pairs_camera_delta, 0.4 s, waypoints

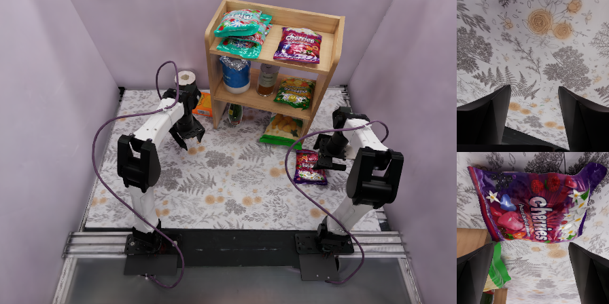R 353 24 997, 1 51 86, -22 84 -49, 89. L -145 -36 990, -10 40 91, 79 -53 31, 58. Camera 951, -2 -51 -86

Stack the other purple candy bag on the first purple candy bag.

R: position x=+0 y=+3 z=+2 rotation rx=-0.7 ry=+0.0 rz=+0.5 grip=+1 | L: position x=+0 y=+0 z=+0 grip=-1
